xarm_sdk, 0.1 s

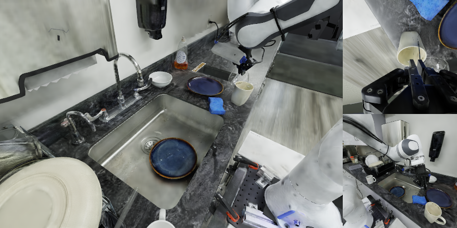R 355 -300 211, -15 -42 -89, 93 -36 1, 10. Camera 206 450 533, 43 -63 -65, -80 -60 5
arm.set_servo_cartesian([355.3, -300.4, 211.2, 179.4, 26.5, 68.6])
arm.set_gripper_position(96)

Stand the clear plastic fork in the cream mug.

arm.set_servo_cartesian([336.6, -344.7, 243.2, 180.0, 36.3, 66.1])
arm.set_gripper_position(0)
